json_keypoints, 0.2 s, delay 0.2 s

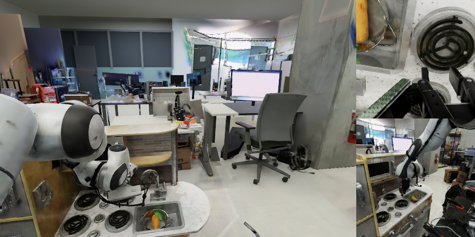R 720 -36 95, 19 5 -98, -28 96 0, 30. Camera -30 -242 744, 96 -8 -28, -9 -100 0
{"arm": {"points": [696.8, -42.5, 212.6, 727.3, -60.0, 95.1, 713.0, -11.9, 95.0]}}

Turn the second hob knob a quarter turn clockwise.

{"arm": {"points": [704.3, 32.1, 216.0, 726.8, 14.0, 96.9, 709.6, 61.0, 97.0]}}
